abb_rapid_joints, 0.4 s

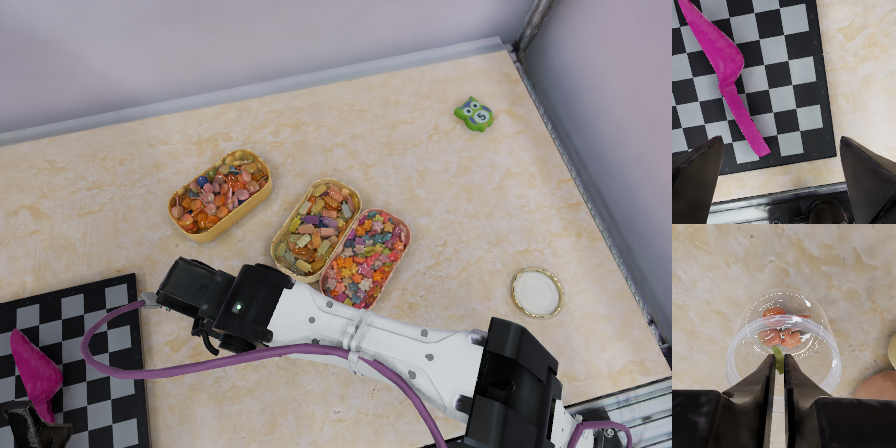R joints 55 128 112 -56 1 0, 274 88 70, 18 25 -95, 82 -58 0, 6. L joints 25 51 59 -64 21 27, 200 349 197, 62 -11 -78, -16 -99 1, 85. Camera 152 0 740, 36 -10 -93, -24 -97 1
T_ROB_R: MoveAbsJ [55.4,127.8,112.2,-56.1,1.5,0.1], vmax, fine, tool0;
T_ROB_R: g_MoveTo 6.1;
T_ROB_L: MoveAbsJ [24.9,51.2,58.8,-63.5,20.9,27.3], vmax, fine, tool0;
T_ROB_L: g_MoveTo 85.0;

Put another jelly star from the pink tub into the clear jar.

T_ROB_R: MoveAbsJ [54.9,127.5,107.8,-51.7,1.0,-0.6], vmax, fine, tool0;
T_ROB_R: g_MoveTo 0.0;
T_ROB_L: g_MoveTo 85.7;
